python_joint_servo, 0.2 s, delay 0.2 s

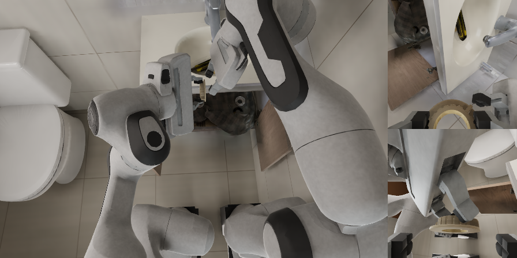R joints 14 -17 -9 -111 33 68 -27, 356 6 638, -48 50 -72, 84 3 -54, 78. L joints -15 -59 12 -157 -48 129 -10, 342 40 613, 44 -75 -50, 76 0 65, 40. Camera 29 56 1199, 33 0 -94, -5 -100 -2
right.servo_j([0.239, -0.294, -0.164, -1.937, 0.582, 1.188, -0.465])
right.gripper.move(0.078)
left.servo_j([-0.255, -1.022, 0.204, -2.733, -0.829, 2.246, -0.180])
left.gripper.move(0.040)

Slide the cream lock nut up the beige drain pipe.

right.servo_j([0.241, -0.342, -0.134, -2.021, 0.586, 1.268, -0.451])
left.servo_j([-0.255, -1.022, 0.204, -2.733, -0.826, 2.246, -0.180])
left.gripper.move(0.034)
